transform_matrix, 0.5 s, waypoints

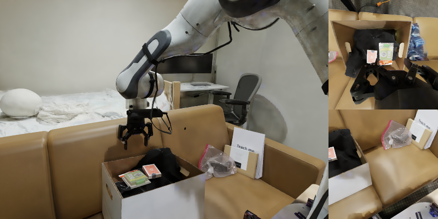R 591 203 381, -14 9 -99, 3 100 9, 88. Camera -13 453 742, 81 -52 -28, -54 -84 2
matrix: -0.989 0.031 -0.144 0.591 0.018 0.995 0.094 0.203 0.146 0.090 -0.985 0.381; gripper: 0.088

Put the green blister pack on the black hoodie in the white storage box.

done
